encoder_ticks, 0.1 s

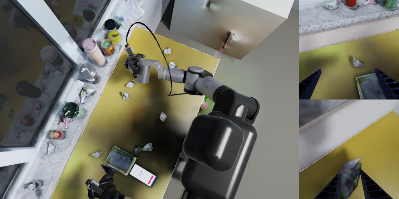R joints -44 -26 17 -60 -3 62 -33, 568 -364 63, 55 -38 -75, -57 -82 0, 37. L joints -2 29 22 -125 46 74 101, 435 318 223, 77 -21 -61, -26 -97 1, 103. Camera 253 53 1429, 7 -16 -98, -91 -41 0
1551,1748,2244,1364,2019,2755,1677,37,2020,2376,2303,624,2575,2888,3199,103

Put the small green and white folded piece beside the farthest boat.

1569,1758,2248,1324,2044,2795,1711,36,2020,2376,2303,624,2575,2888,3199,103
